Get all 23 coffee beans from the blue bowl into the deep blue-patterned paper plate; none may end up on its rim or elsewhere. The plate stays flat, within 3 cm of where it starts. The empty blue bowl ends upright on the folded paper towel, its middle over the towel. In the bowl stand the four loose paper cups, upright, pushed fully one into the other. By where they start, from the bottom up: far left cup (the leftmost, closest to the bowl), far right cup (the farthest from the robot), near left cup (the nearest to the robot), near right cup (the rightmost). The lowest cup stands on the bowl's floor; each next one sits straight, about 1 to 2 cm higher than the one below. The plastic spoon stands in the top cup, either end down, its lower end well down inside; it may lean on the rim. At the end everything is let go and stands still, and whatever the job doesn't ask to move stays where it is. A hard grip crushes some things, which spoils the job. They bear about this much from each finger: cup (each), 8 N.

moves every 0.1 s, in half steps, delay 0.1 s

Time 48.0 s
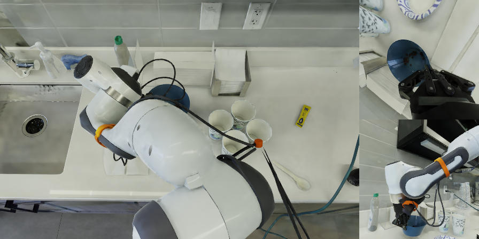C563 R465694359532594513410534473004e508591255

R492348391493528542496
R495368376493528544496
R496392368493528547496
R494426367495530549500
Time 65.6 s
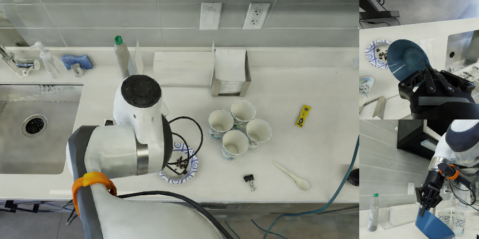C563 R452669319480597511403478513004e515568210

R400552556489484443496
R397560556489484443496
R392568556489484443496
R387574555491484441496
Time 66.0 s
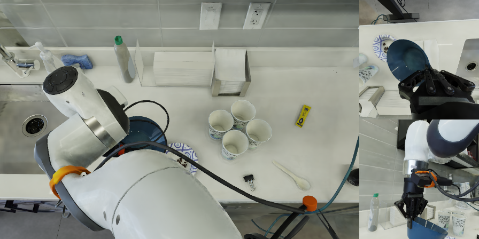C563 R442678322512599505401511502004e510576232

R386580557491484441496
R404590551496490454496
R422600546498494466496
R449586540500498482496
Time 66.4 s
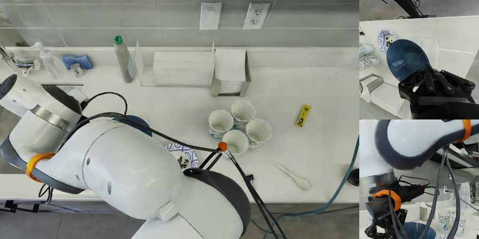C563 R430691324537593501407537492004e497592251

R470562535504502490496
R481534531507502495496
R483514525508502497496
R481502518508500499496
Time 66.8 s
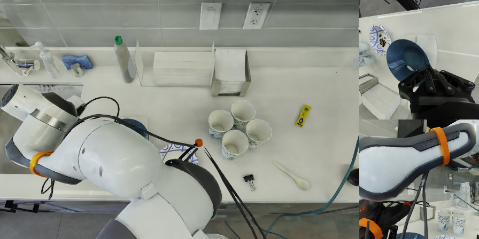C563 R429700327540592499409540491004e491601256

R481502513507500498496
R482502511507500498496
R481502510507500498496
R481502510507500498496
R481502510507500498496
R484502510507500498496
